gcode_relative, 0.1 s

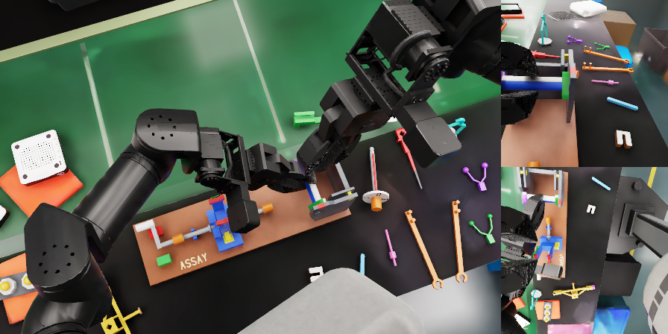R 337 -124 394, -21 42 -88, -6 90 44, 21. L 376 -159 130, -26 -69 -67, 0 70 -72, 19. Camera 153 38 1142, 28 -9 -96, -32 -95 0

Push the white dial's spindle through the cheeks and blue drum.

T1 G91 G1 X0.0 Y0.0 Z0.0 A0.0 B0.0 C0.0 S22.1
T2 G91 G1 X0.1 Y-0.1 Z-1.4 A0.0 B0.0 C0.0 S5.3
